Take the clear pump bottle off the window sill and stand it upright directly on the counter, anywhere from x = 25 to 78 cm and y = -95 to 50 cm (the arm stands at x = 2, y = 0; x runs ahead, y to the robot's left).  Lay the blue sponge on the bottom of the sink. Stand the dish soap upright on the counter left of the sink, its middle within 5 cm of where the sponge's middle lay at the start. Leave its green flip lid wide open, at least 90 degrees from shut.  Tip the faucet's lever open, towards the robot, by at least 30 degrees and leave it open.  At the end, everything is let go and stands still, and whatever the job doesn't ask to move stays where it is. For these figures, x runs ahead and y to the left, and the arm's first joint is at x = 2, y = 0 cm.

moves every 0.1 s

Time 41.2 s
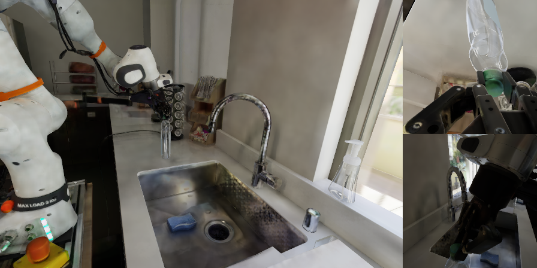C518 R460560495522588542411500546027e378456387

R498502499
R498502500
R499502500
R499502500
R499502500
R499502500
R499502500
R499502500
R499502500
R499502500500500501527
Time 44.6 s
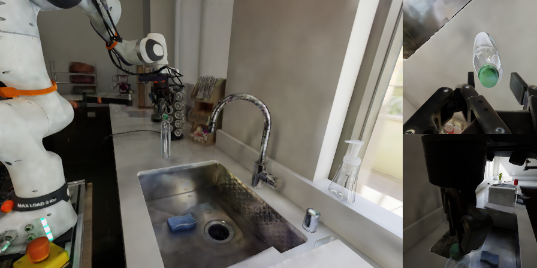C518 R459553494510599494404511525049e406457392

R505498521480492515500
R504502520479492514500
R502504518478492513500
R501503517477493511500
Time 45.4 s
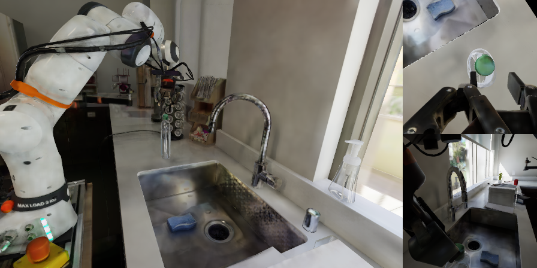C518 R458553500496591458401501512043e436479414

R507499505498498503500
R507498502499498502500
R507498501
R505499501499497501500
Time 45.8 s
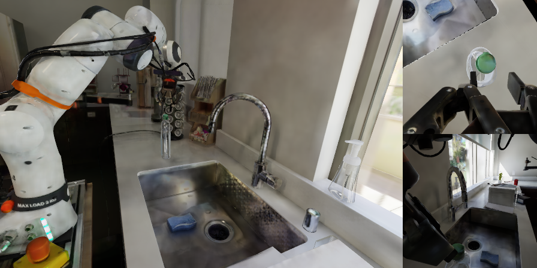C518 R459553500494590457401499512043e437481416

R504500501
R502501502
R501502501
hold
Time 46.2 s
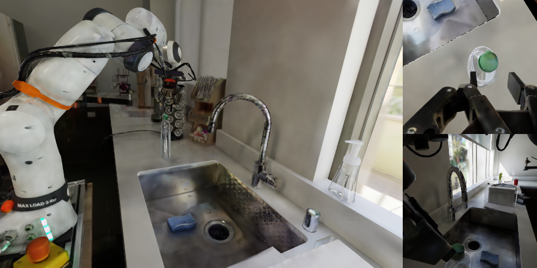C518 R460553501495590456400499510043e437482417

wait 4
R499502494
R499505488500499499500
R498508486
R498511486
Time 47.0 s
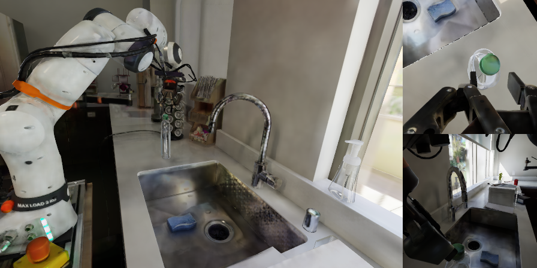C518 R460554499494589455400498509043e437482416

R498509489
R497506493
R497503496503499499500
R496501497503499499500
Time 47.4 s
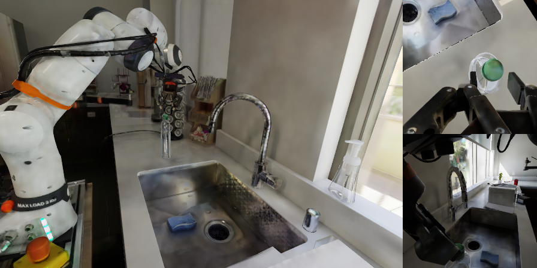C518 R461556498495589455400499509043e438482415

R496500498503499499500
R496500496
R495501496
R495503497
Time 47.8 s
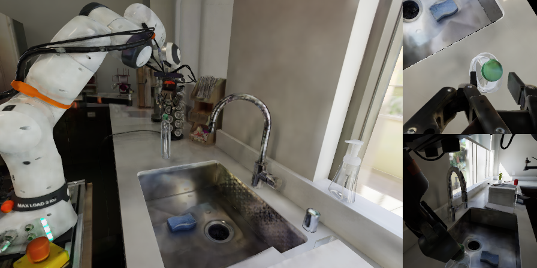C518 R460555497496590457400500508043e437479413

R497503498
R498503500
hold
R500500502
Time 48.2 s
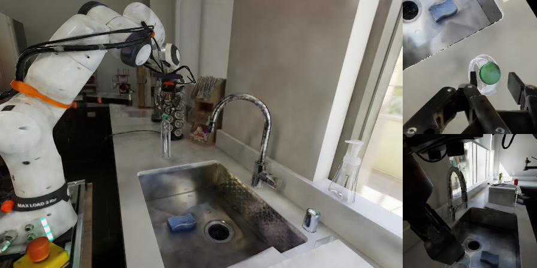C518 R460556496496590456400500508043e437479412

R501499502
R501499502
R501499502
R500499502
R500499502
R500499502
R500499502
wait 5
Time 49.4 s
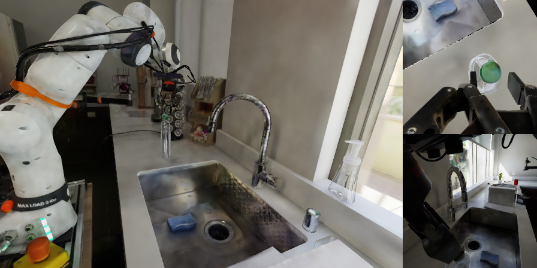C518 R460556497496590457400500508043e437479412

R499501501500500501460
R500501501500500501460
R500501500500500501460
R500501500500500500468
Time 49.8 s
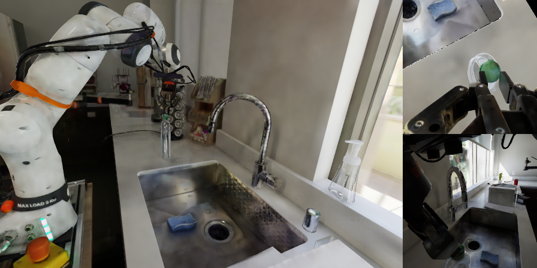C518 R460556497496590457400499508020e437479413

R500501500500500500477
R500500500499500500483
R500500500499500500483
R500500500499500500483
hold
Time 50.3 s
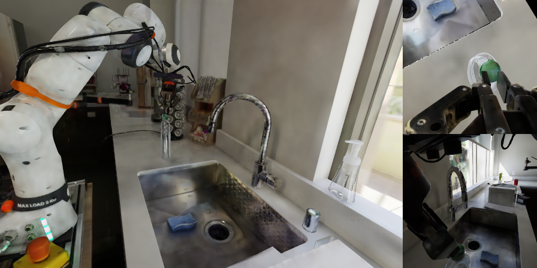C518 R460556497495590457400499508017e437479413

hold
hold
hold
hold
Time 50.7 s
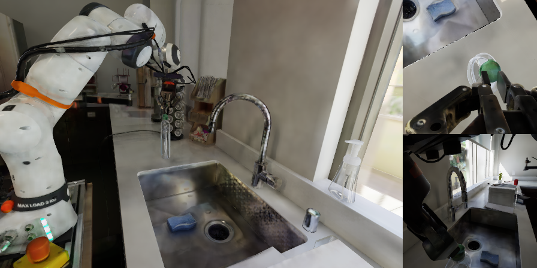C518 R459556497495590456400498508017e437479413

hold
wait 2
R501499499505500499490
R501499499509500499490
R501497498516500498490
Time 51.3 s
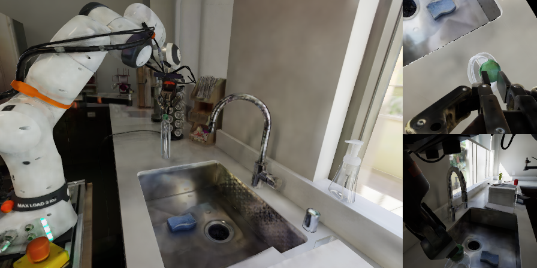C518 R460556498495591459400498508017e437478411

R500497495522500498490
R498497490525500497490
R497498484525500496490
R497499479524500494490
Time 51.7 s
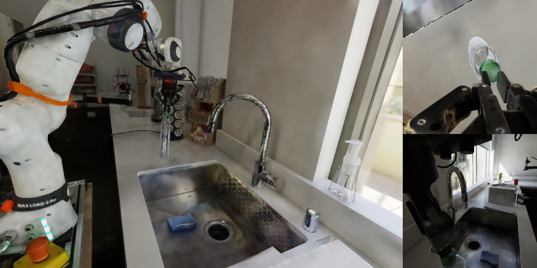C518 R460554502492599485401493508017e432469398

R498499476524500492490
R498500474520501491490
R505505472514502488490
R514510472512504484490
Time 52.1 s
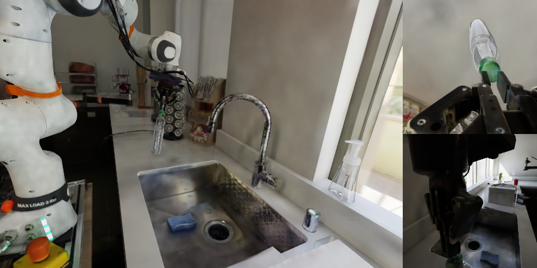C518 R455551501485598511401484504017e412458389

R519508475515505481490e373493513
R519502477519506482490
R519498477522506484490
R518498476523506487490
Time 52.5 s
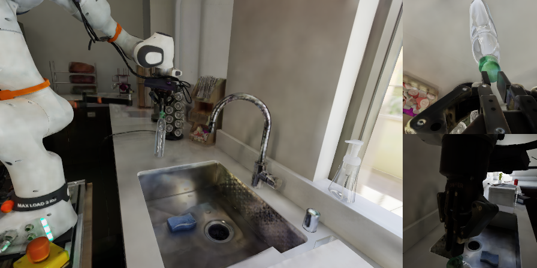C518 R455552499493595531400492503017e387455390

R516500475524506489490
R515501476524505491490
R513502476524505491490
R513502476524505492490
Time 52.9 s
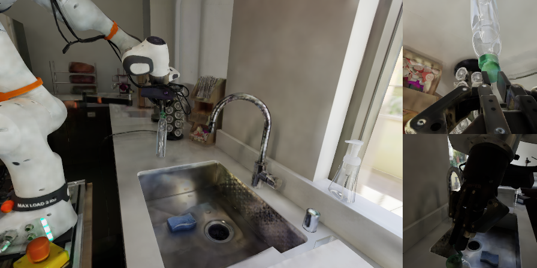C518 R456551498497583556400495503017e379455384

R512501477524506492490
R511501476524506493490
R511502476524506493490
R511502476523505494490
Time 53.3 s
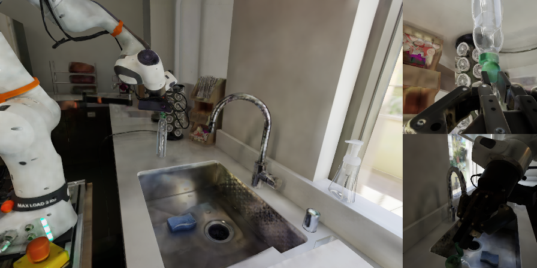C518 R456551496500565576400496503017e378455379

R512502476522505494490
R510502477522504495490
R508502479519504496490
R506501480515504496490
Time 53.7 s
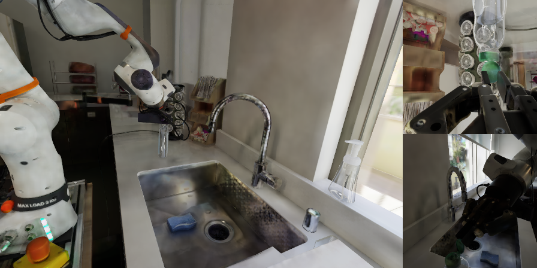C518 R457552494503546589400498504017e379455378

R506501482509504497490
R506501484505503498490
R506501485502503498490
R507501485501503499490
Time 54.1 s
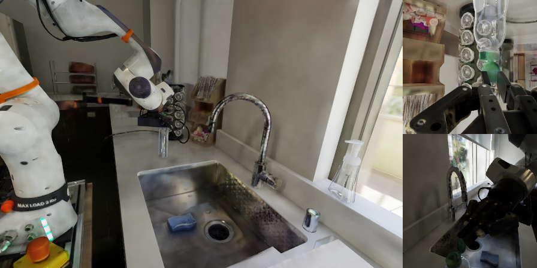C518 R457552493504541591400499504017e380455378

R507501485501504499490
R507501485500504499490
R506501486500503499490
R503501489
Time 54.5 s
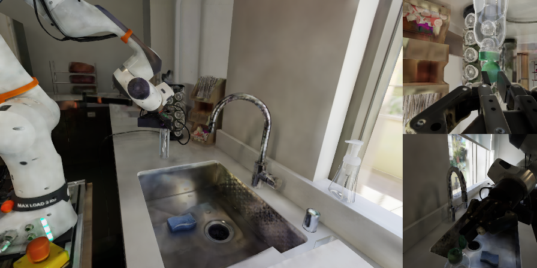C518 R459552491506540591400500507017e379455377

R501501493
R499501497
hold
R498501502
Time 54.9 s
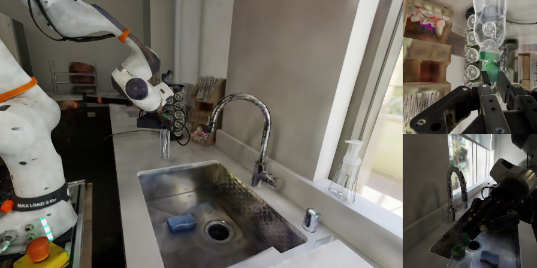C518 R459552489507540591400501507017e377455377

R499501503
R499501503
R500501503
R500501502
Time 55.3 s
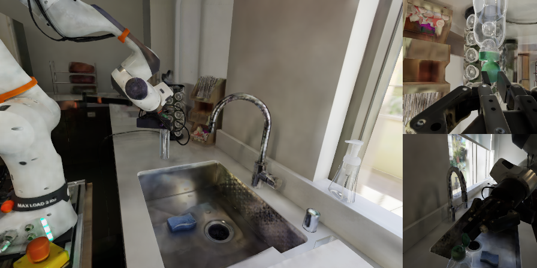C518 R459552489507540591400501507017e376455377

R501501502
R501501502
R501501502
R501501502500500501523
R501501501500501501523
R501501501500501501523
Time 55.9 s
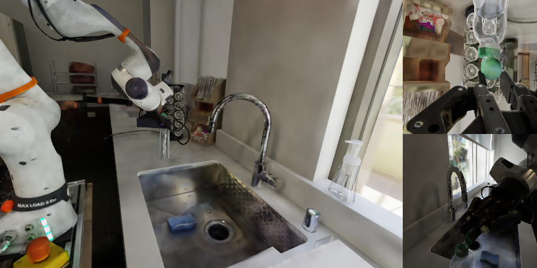C518 R459551490507539592400501507029e376455377

R501503500499500501515
R500505498499500501507
R500506498
R500505498
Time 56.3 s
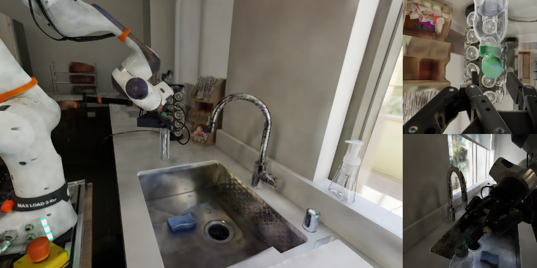C518 R459551490507539592400500507040e377455377

R500504498
R500503499
hold
hold
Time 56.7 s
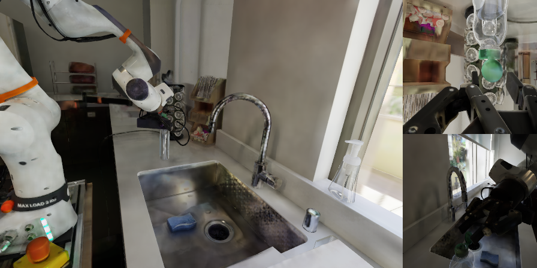C518 R459552490507540592400500507040e377455377

hold
R499489494499500499507
R498478489499500499507
R493463479499501500514
R488451469500502499509
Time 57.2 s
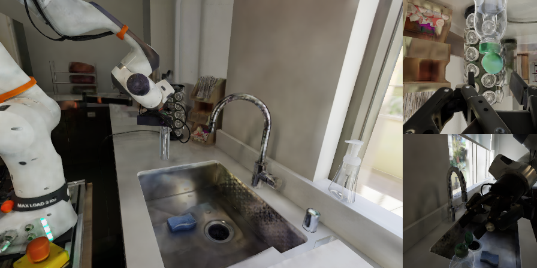C518 R460548488506542591400500507052e373456375

R494452450498508500512
R500458433495514501505
R512469419492521502507
R521477412491525503500e426548459
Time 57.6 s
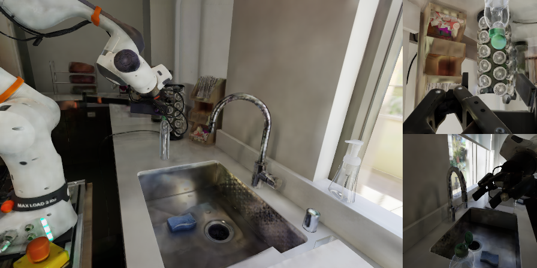C518 R463537471517549586402499520063e355463367

R528483410491527503506e435546472
R533487411492528503500
R538490413493527503506
R542493415494527503500
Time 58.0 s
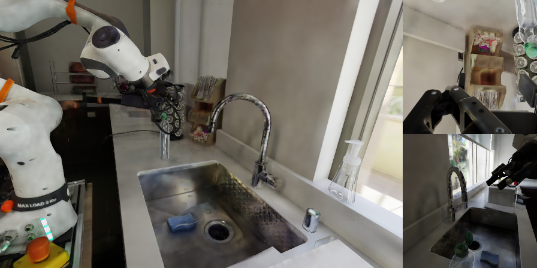C518 R474534446536558573411500545069e341472364

R546495418495525502505
R549497421497524502500
R552499424498523502500
R555500426499522502500
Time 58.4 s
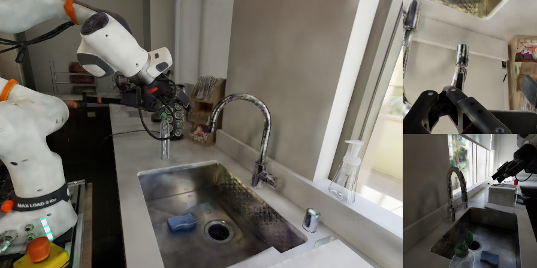C518 R488533422552562559424501565073e339474373

R559501430500521502500
R564501433500520502500
R570503437500519502505
R576505440500518501505
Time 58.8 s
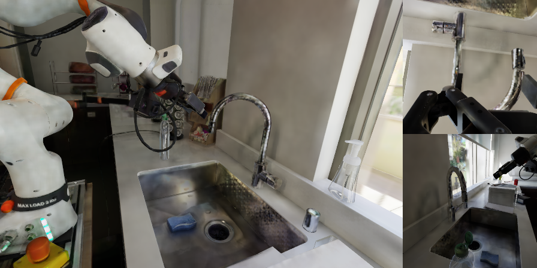C518 R504533401563562546441500581076e350466378

R582508446500516501506
R588510451500515500500
R594513458500514499500
R598515463500513499500
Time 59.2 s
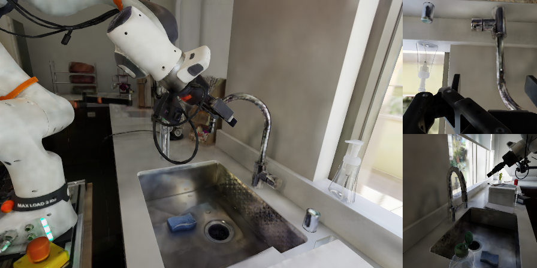C518 R525535387570562535455500589080e373457378

R601517471501511498500
R604518477501510498500
R605519483500509497505
R606519488500509496505
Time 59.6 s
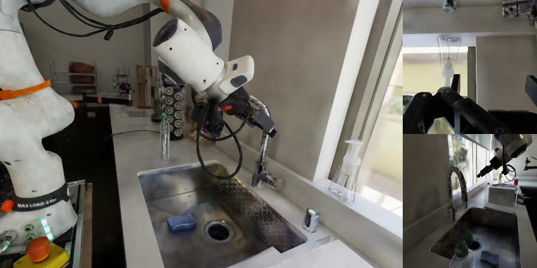C518 R548538381573561530463499593081e398454376

R606520492500508496505
R606520496500508495500
R601519499499507495500
R595518501499507495500
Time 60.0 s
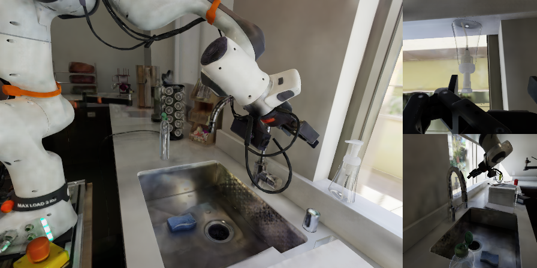C518 R578543378577558525471498596086e427461373

R580515501499506496500
R566512501499505497500
R544508501499504498500
R527503501499503498500
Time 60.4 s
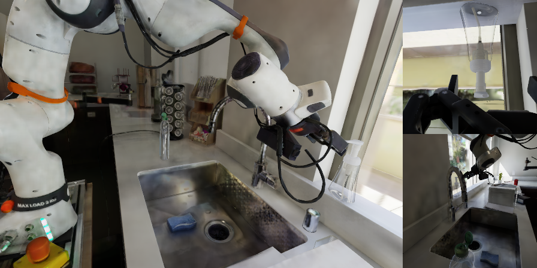C518 R594547378579556522474499596086e441469373

R514500501498503498500
R508499501
R504499502
R503501503
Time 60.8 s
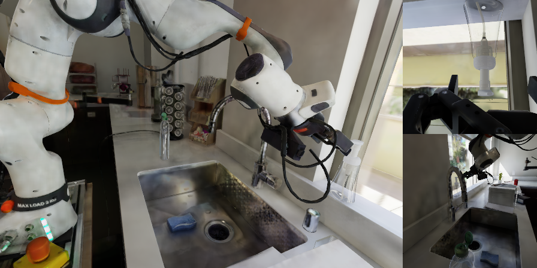C518 R597546378581556521475500597086e443471373

R502502503
R502503502
R501502500
hold
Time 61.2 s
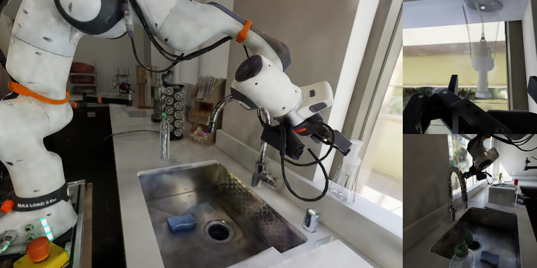C518 R597547379581556519476501597086e444472375

R500500498
hold
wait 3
R509503503500497500500
R518507504500494500500
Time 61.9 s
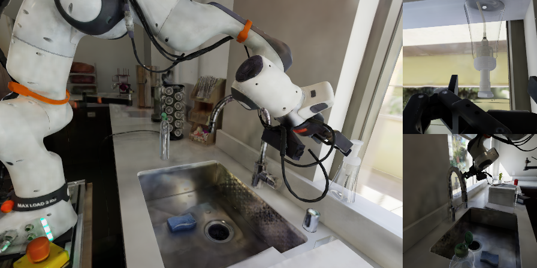C518 R598547378581555519476500597086e445472374

R531513507500491499486
R541519509501489499486
R543523509501491499482
R542523508500493499492
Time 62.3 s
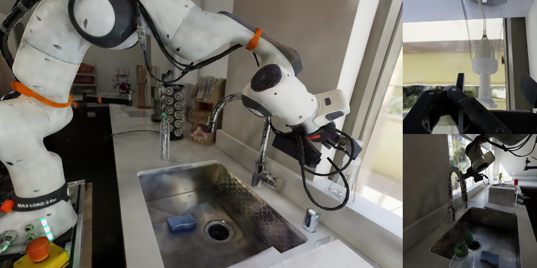C518 R607551380580555525469501595068e451478374

R537521508500495500490
R532517509501496500500
R523511508
R515505507
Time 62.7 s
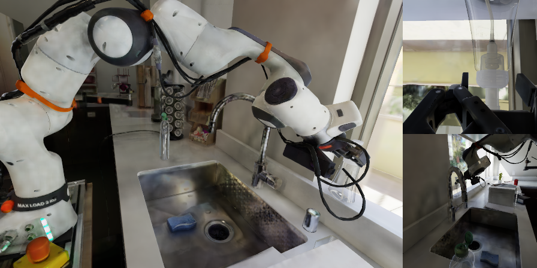C518 R614556382580554527467502594061e458486374

R509501505
R505499503
R502499502
R501501502
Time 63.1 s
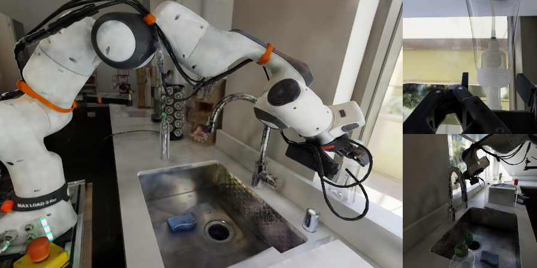C518 R616556382580554528466501594061e459487375

R500502502
R500502501
R500502501
hold
